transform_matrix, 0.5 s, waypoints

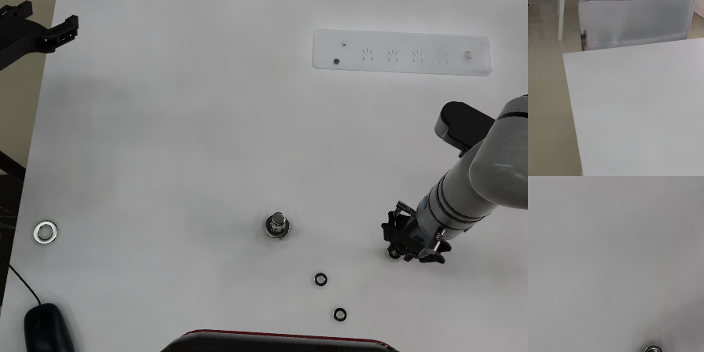R 246 -179 60, -11 6 -99, -51 -86 0, 18. L 524 317 163, 78 -23 -58, -29 -96 0, 62. Camera 125 8 801, 28 1 -96, 4 -100 0
right matrix: 0.855 -0.508 -0.109 0.246 -0.504 -0.862 0.063 -0.179 -0.126 0.001 -0.992 0.060; gripper: 0.018
left matrix: 0.553 -0.286 0.783 0.524 -0.166 -0.958 -0.233 0.317 0.817 -0.001 -0.577 0.163; gripper: 0.062

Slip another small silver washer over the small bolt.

right matrix: 0.855 -0.507 -0.109 0.247 -0.504 -0.862 0.062 -0.179 -0.125 0.002 -0.992 0.044; gripper: 0.014
